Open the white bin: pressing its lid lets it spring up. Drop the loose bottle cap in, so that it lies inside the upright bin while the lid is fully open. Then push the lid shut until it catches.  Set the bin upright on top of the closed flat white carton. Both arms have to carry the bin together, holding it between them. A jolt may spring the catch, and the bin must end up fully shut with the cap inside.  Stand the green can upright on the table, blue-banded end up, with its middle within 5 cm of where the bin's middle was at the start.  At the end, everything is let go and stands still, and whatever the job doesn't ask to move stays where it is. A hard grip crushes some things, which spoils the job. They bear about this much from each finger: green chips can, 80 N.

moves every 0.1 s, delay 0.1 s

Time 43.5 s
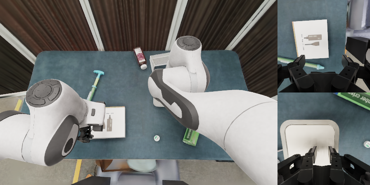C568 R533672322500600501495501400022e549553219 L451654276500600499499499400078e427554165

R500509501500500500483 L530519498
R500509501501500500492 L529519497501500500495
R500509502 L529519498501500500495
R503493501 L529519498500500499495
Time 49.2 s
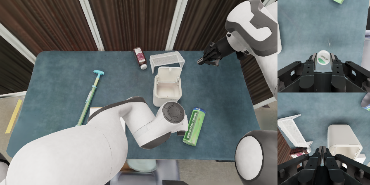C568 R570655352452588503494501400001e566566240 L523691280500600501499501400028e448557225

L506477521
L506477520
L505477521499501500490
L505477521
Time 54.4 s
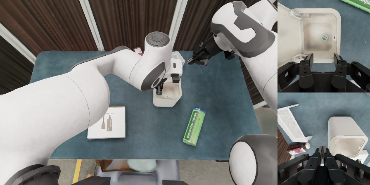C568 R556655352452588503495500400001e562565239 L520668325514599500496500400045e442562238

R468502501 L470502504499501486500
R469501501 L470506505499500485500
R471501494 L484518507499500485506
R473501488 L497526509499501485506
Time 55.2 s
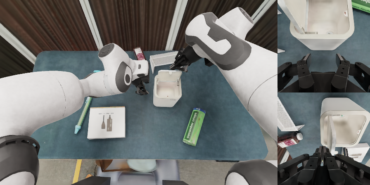C568 R536656343452588503494500400001e556559231 L507681331547589498496500400054e431564244

R497508471 L502496500
R498511472 L501497500
R498515475
R498519476
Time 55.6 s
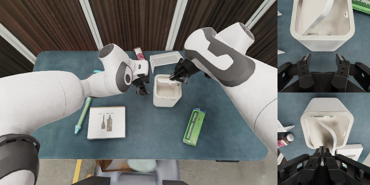C568 R535660331452588503494500400001e555555222 L507680331547588498496500400054e431565244

R498521481
R499521485
R499519490
R499518492
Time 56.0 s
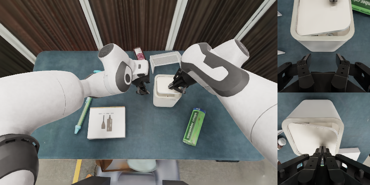C568 R535668324452588503494500400001e554554220 L507680331548588498496500400054e431565244

R499515495
R500511498
R500508500
R500508500
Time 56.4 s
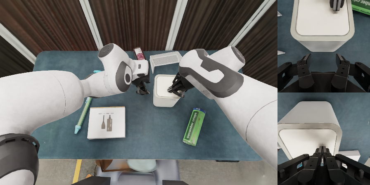C568 R534673322452587503494500400001e554554221 L508680331548588498496500400054e431565244

R504496501
R508484502
R520482503
R528486502
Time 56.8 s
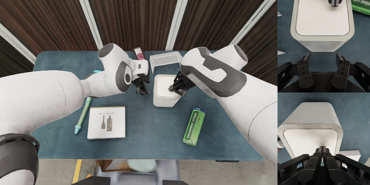C568 R537670324452587504494501400001e555554221 L508680331548588498496500400054e431565244

R533498503
R532501505
R531502506
R531502505
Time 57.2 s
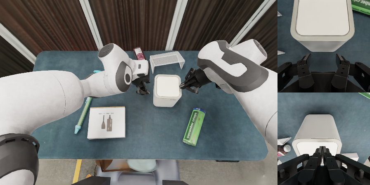C568 R550668326452588504494501400001e557555221 L508680331548588498496500400054e431565244

R518502503
R510510503
R507516503
R511519504
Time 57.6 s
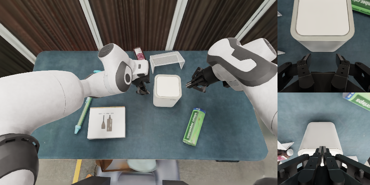C568 R557670327452587503494501400001e560556225 L508680331548588498496500400054e431565244

R507509502
R501505502
R498507501
R499511501
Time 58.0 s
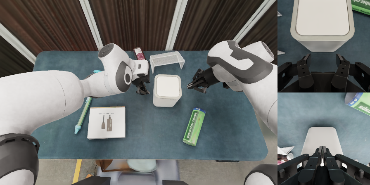C568 R560675328452588503494500400001e561558228 L508680331548588498496500400054e431565244

R500510501
R499507501
R499507501
R499508501
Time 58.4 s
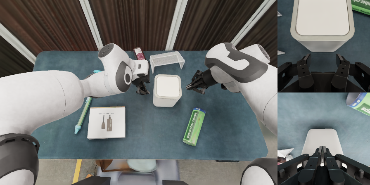C568 R560678328452588503494500400001e561559230 L508680331548588498496500400054e431565244

R500507501
R500503500
hold
hold
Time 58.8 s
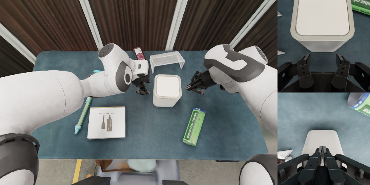C568 R560680329452588503494500400001e561560231 L508680331548588498496500400054e431565245

hold
R493504501 L505504500
R488508502 L511508501
R486510503 L513510501
R489509503 L510509502
R492504501 L506504502
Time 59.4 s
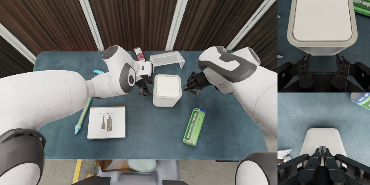C568 R555683329452588503495501400001e561561232 L512683331549587498496500400054e432567247

R492501500 L506501501
R494500500 L506500500
R494499500 L506500500
R494493500 L505494500
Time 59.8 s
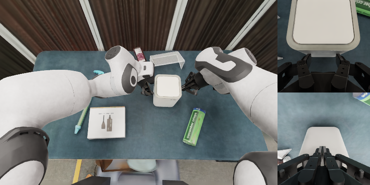C568 R554684330452588504494501400001e560561233 L513684332548588498496500400054e433568247

R494486500 L505487499
R494473499 L505474499
R494466498 L505465498
R494465498 L505464498
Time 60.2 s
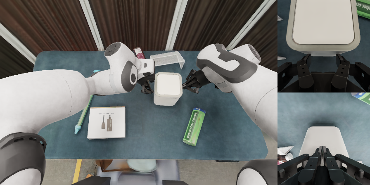C568 R554677330452588504494502400001e560559230 L513677332547588498496500400054e433565245

R494470498 L505468497
R494484498 L505483498
R495495499 L506494498
R494501499 L506501498
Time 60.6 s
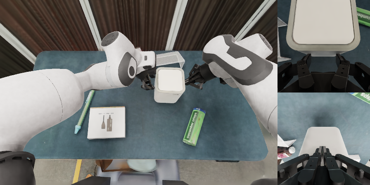C568 R553667330452588504494501400001e559556225 L513667332547588498496500400054e433561239

R494500499 L506500499
R494499500 L506498500
R494499500 L506498499
R494499500 L506498499
R494499500 L506498499
R494499500 L506498499
R494499500 L506498499
R494499500 L506498499
R494499500 L506498499
R494499500 L506498499
R485499496 L497498495
R477499491 L489498491
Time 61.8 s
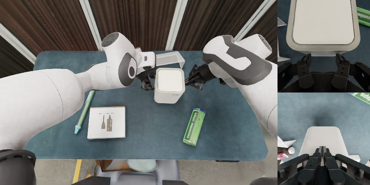C568 R553667330452588504494501400001e558556224 L513668332547588498496499400054e433561239

R466499486 L478497486
R463498484 L475497484
R462499483 L475497483
R463499484 L475498483
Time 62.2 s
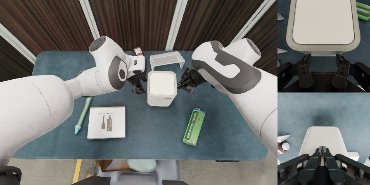C568 R542667325453588504494501400001e556554220 L502668327547588498496500400054e432557232

R463499484 L475497483
R462499484 L475497483
R462499483 L475498483
R462499483 L475498483
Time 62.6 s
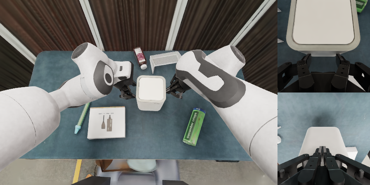C568 R529668318453588503494501400001e552552214 L489668320547588498496500400054e431553223

R462498484 L475498484
R462498484 L475497484
R463499484 L475497483
R463499483 L475498483
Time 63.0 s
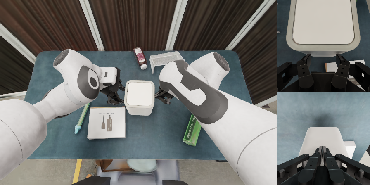C568 R516668312453588503494501400001e550551209 L475668314547588498496500400054e432551215

R462498484 L475498483
R462498484 L475498484
R463498484 L475497484
R463499484 L476497483
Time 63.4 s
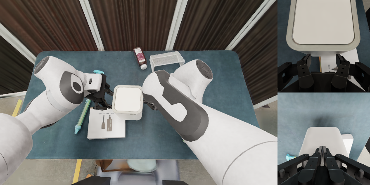C568 R502668305453588503494501400001e547550205 L462668307547588498496500400054e433549208

R463498484 L476498483
R462498484 L475499483
R462497484 L475498484
R462498483 L475498484
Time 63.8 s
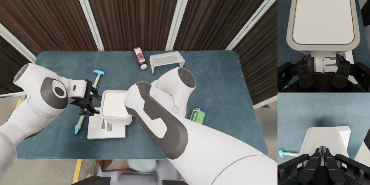C568 R489668299453588503494501400001e545550203 L449668301547588499496500400054e433549202

R463498483 L476498483
R463498483 L476498483
R466501486 L479502485
R469504488 L482505488
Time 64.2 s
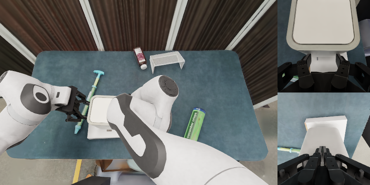C568 R476668293453588504494501400001e543550201 L436668294547588499496500400054e433549199

R480510493 L493510492
R487512497 L500512497
R493509499 L506510499
R493504500 L506507500
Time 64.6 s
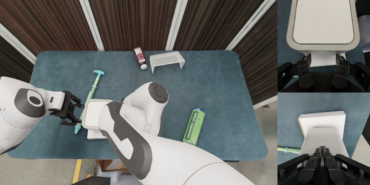C568 R471673290453588503494501400001e541550204 L431672292547588498496500400054e432548200

R493501500 L506504499
R493501500 L506503499
R496501499 L504503499
R498501499 L503502499
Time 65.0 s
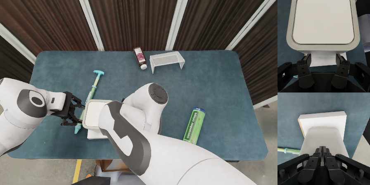C568 R471674290452588504494501400001e541550205 L431674292547588498496500400054e431549201

R504501499 L498502499
R509501498 L493501499
R514489498500499500514 L486489500
R516477498500499500505 L482478501
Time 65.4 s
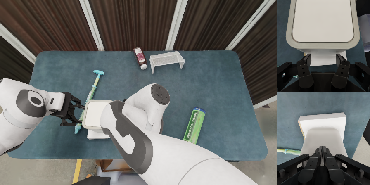C568 R473674290452588504494501400002e542550204 L429674292548588498496500400054e431549201

R517462498500500500540 L483462500500500501517
R518458497500500499539 L484456499500500501517
R518455497499500499540 L484454498499500500528
R517456497499500499540 L484456499499500500519
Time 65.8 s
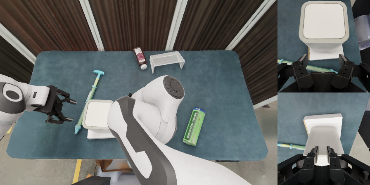C568 R480658290452587504494502400023e545549191 L422658293548588499496501400070e433548195

R510476499499499500540 L490476499499500500511
R503495499500499500540 L498493498
R500507499500500499540 L501505497
R500502500500500499531 L499503500
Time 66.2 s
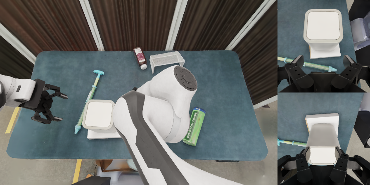C568 R483650289452588503495501400058e547549184 L419650292548587498496500400085e434549192

R499499500500500500523
R500499500500500500514
R501500500500500500506
hold
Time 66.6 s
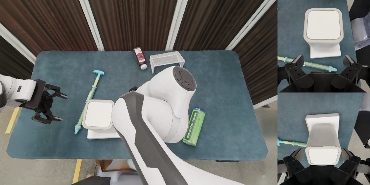C568 R483650289452588503495501400085e547549184 L419650292548588498496500400085e434549192

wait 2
R502501501500499499500e500500502
R506504505500495498500e500499509
R513508512500490497500e499499520
R522513521500486497500e499500533
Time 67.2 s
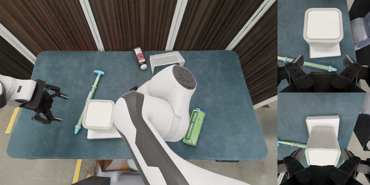C568 R485651290454589502500502400085e547549187 L419650292548588498496500400085e434549192

R531518527500482496500e500501541
R539522528499479495500e502504546
R548526528498477495500e504507550
R559530527497476495500e506510552
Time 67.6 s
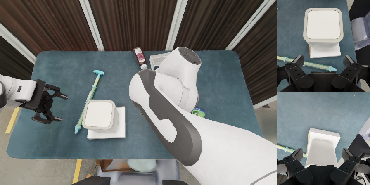C568 R499659300461591489529501404085e547550203 L419650292548588498496500400085e434549192

R568535524496475495500e508514553
R574537520494475495500e511518553
R579538515492476496500e515522551
R581537508491476497500e516524547
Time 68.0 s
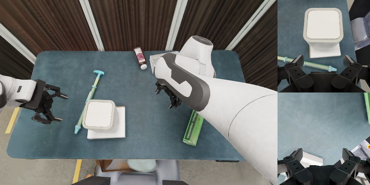C568 R529675309475592471562492422085e551556223 L419650292548588498496500400085e434549192

R579534502490478498500e516525542
R575530497489481499500e516525536
R567525494490484499500e515524530
R554520493491487499500e512520523
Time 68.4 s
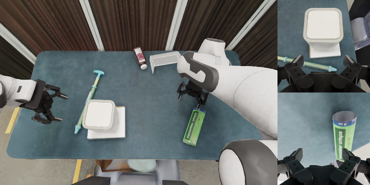C568 R563689308490587452582480446085e558565240 L419650292548588498496500400085e434549192

R539513493493491500500e509515516
R522507497495495500500e505510510
R508502500e502504504
hold
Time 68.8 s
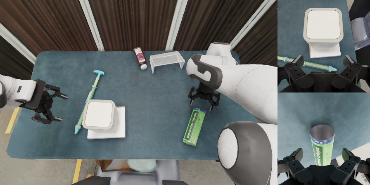C568 R578694306496583444587476458085e561571246 L419650292548588498496500400085e434549192

R498500501
hold
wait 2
R500511494
R500521487
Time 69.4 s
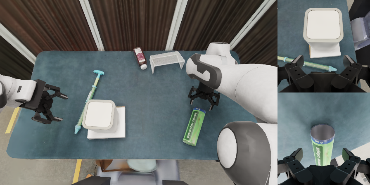C568 R577694306496582444588476458085e561571246 L419650292548588498496500400085e434549192

R500530483
R500529483
R500524486
R500521487
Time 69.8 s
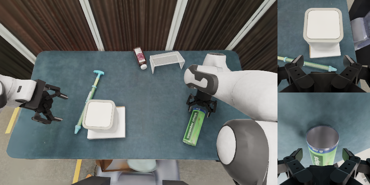C568 R577705299496582443588476458085e562572247 L419650292548588498496500400085e434549192

R500513492
R501506496
R501501500501499500460
R501501500501499500460
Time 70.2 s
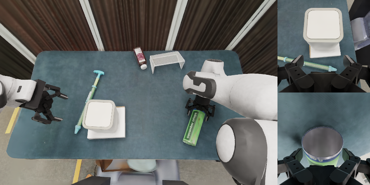C568 R577710296496582443588476458083e562573248 L419650292548588498496500400085e434549192

R500501499501500500460
R500501499500500500460
R500490499500500500460
R500480500500500500460
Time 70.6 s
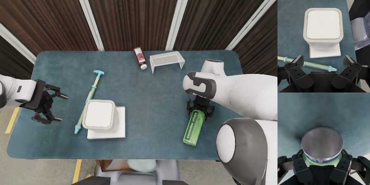C568 R577710296496583444588476459064e562572247 L419650292548588498496500400085e434549192

R497463502502500499460
R493456504505501497490
R487456507508501494490
R483460510510501493490
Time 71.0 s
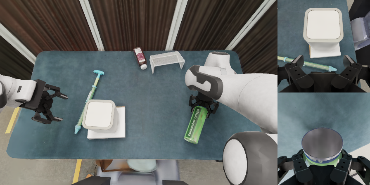C568 R576695298498586448587476456063e560565239 L419650292548588498496500400085e434549192

R482463512512502492490
R483462512512502492490
R491478505506501495490
R498495500
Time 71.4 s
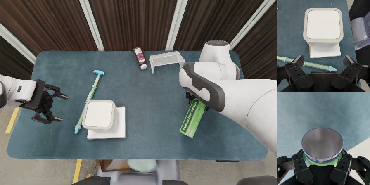C568 R568679303507593463583474450063e555557226 L419650292548588498496500400085e434549192

R504507498
R502503502
R499497502
R499498500
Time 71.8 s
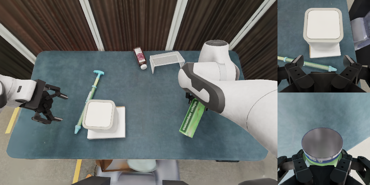C568 R569679303507592463582474450063e555556226 L419650292548588498496500400085e434549192

hold
hold
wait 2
R494498506507501496490
R487497512513502492490
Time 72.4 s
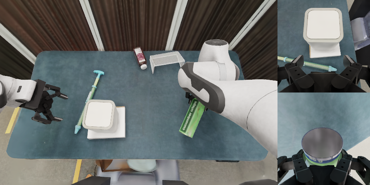C568 R568679304508593464582473449063e555556225 L419650292548588498496500400085e434549192

R480496512516502490490
R481498511515503489490
R485498514516503489490
R484497514516502489490
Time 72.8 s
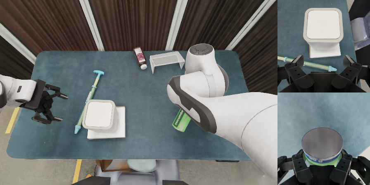C568 R561677309521597485576475440063e552553218 L419650292548588498496500400085e434549192

R483496513516502489490
R484496513516503489490
R484497515516503490490
R484496515516503490490
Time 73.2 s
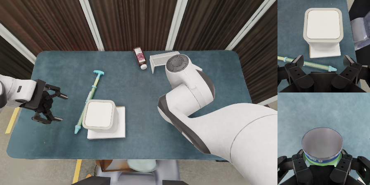C568 R554676315535593507570479432063e549552214 L419650292548588498496500400085e434549192

R484496515516503489490
R484496515516503488490
R483498515516503489490
R483497516516503489490
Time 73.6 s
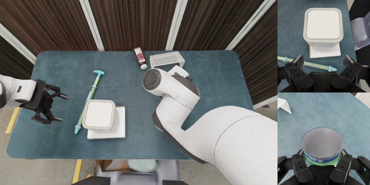C568 R547674321550583526564486424063e547552215 L419650292548588498496500400085e434549192

R483496517516503489490
R483495516516503489490
R482499516516503489490
R483503516516503489490
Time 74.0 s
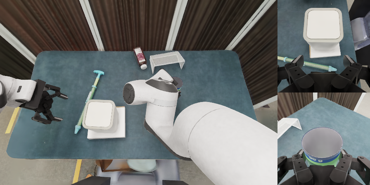C568 R539672327563566542559495419063e542555221 L419650292548588498496500400085e434549192

R488515512511502492490
R493523508507501495490
R500517504503500498490
R500507503
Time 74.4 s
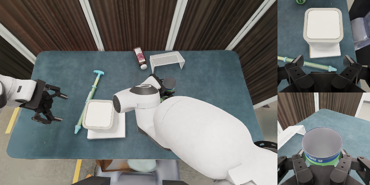C568 R535678331570552548557501418063e536560229 L419650292548588498496500400085e434549192

R498503501
R499504500
R499504501
R500504501
R499504500500500500522
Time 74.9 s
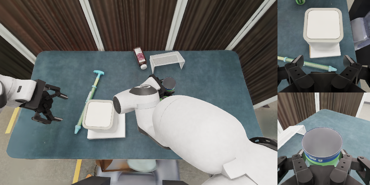C568 R535679331570552549557501418063e536561231 L419650292548588498496500400085e434549192

R499504500500500500522
R499504500500500500522
R499502500500500500515
R494491497500500500506
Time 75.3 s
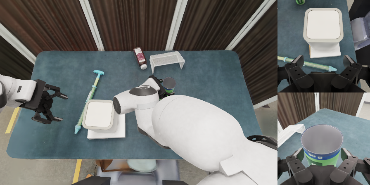C568 R535680331570552549557501418082e535561231 L419650292548588498496500400085e434549192

R489484493
R484470488
R484463485
R485459486
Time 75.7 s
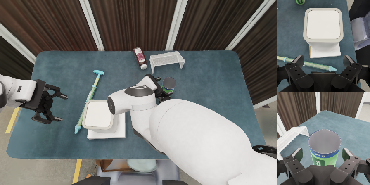C568 R530671329570552550557502418085e536558226 L419650292548588498496500400085e434549192

R486460487
R487461488
R487461488
R493478492
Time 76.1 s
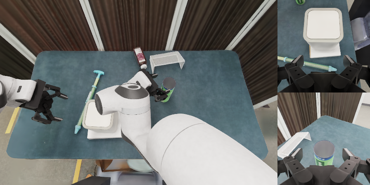C568 R524654324570552550557502418085e538554215 L419650292548588498496500400085e434549192

R499495496
R503506499
R501502500
R499499500
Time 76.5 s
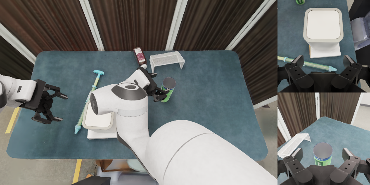C568 R523651323570552549557501418085e539552212 L419650292548588498496500400085e434549192

hold
hold
hold
hold
